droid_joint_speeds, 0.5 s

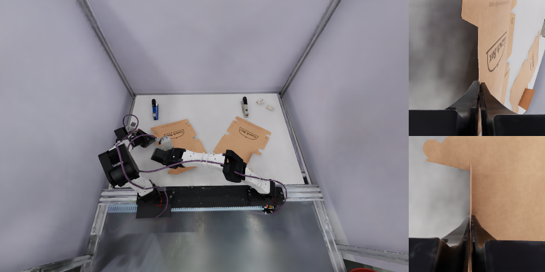R joints 74 139 124 -46 30 43, 202 223 72, 57 29 -77, 42 -91 -3, 2. L joints 27 94 45 -8 50 -25, 339 329 74, 67 -52 -54, 26 -52 82, 2. Camera -140 39 951, 49 -1 -87, -3 -100 0

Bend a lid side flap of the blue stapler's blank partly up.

[0.01, 0.05, -0.09, 0.13, 0.00, 0.01, 1.00, 0.01, 0.14, -0.07, 0.19, 0.01, 0.03, 1.00]
